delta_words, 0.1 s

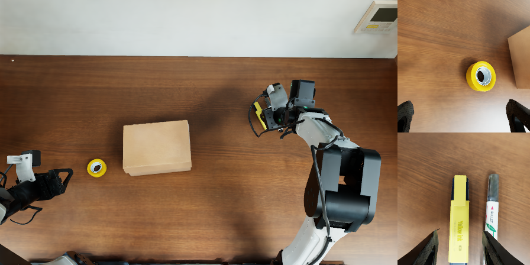R 237 782 434, -20 83 52, 93 0 36, 42. L -393 750 219, 32 69 64, 90 -44 2, 85. Camera 835, 1 90 43, 100 -1 0

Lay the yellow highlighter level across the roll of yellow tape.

R left 4 down 10 away 3 tipaway 0 close 1 L left 21 up 16 near 2 tipaway 1 ccw 6 tipright 10 open 1
